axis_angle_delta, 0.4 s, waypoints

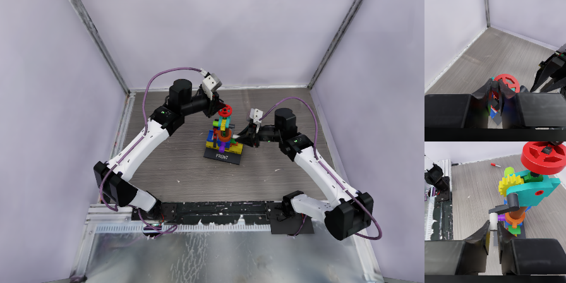R 241 -74 258, 23 94 -26, 97 -24 0, 14. L 338 -11 356, 49 -84 -24, -86 -51 -1, 13. Camera -164 11 956, 49 2 -87, -1 -100 -3

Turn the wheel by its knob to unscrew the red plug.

right position: 0.1 -0.1 0.0; rotation: -0.05 -0.15 -0.99 0.1; gripper: 0.0
left position: -1.5 0.5 0.0; rotation: 0.22 0.59 -0.78 1.1; gripper: 0.0
